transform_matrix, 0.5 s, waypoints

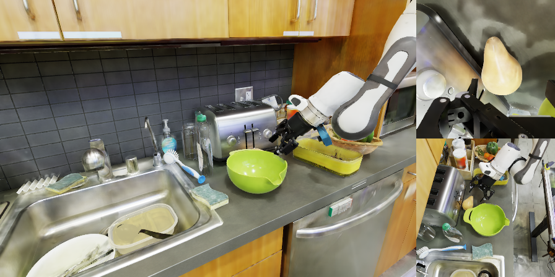R 558 38 79, 55 36 -75, -78 55 -31, 80. Camera -4 573 403, 85 -41 -34, -45 -89 -6
matrix: -0.300 -0.776 0.555 0.558 -0.751 0.551 0.363 0.038 -0.588 -0.308 -0.748 0.079; gripper: 0.080

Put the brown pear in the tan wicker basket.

matrix: -0.262 -0.796 0.545 0.593 -0.793 0.499 0.348 0.058 -0.549 -0.341 -0.763 0.030; gripper: 0.079
